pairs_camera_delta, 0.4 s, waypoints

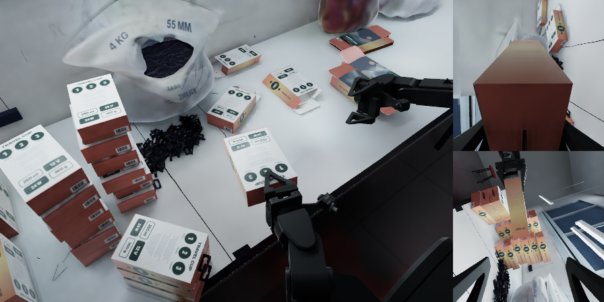R 338 -115 828, -79 41 -45, -14 -84 -53, 79. L 98 74 682, -26 -62 74, 13 74 66, 54. Camera 832, -1 -66 -75

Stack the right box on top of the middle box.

R: position x=+25 y=-14 z=+15 rotation rx=+0.0 ry=+1.2 rz=+0.6 grip=+2 | L: position x=-30 y=+36 z=-21 rotation rx=+1.4 ry=-19.0 rz=-16.1 grip=-5
